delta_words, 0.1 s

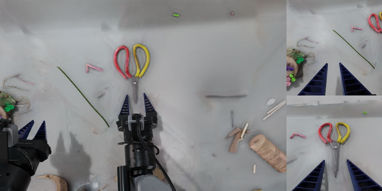R -5 750 -84, -9 48 87, 100 1 9, 54. L -270 621 -141, 4 82 57, 100 0 -7, 29. Camera 762, 2 99 -11, 100 -2 0

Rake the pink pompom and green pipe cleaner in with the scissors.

R down 3 away 1 tipright 1 open 1 L right 0 tipaway 0 open 1
